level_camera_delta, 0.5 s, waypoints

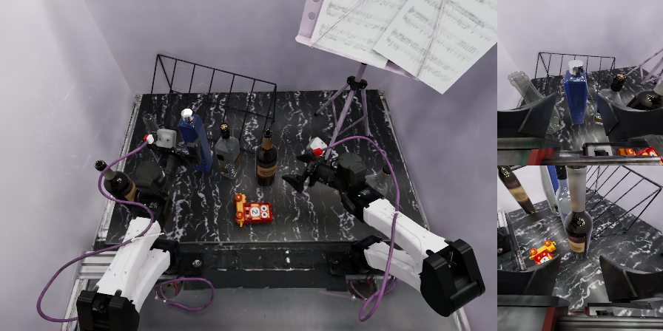R 123 762 441, -80 20 57, 58 1 82, 85. L -212 673 495, 21 -8 98, 98 1 -21, 86. Camera 944, -2 86 51, 100 2 0

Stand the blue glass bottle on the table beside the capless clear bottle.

R500500500500500500501 L497494487493501501501
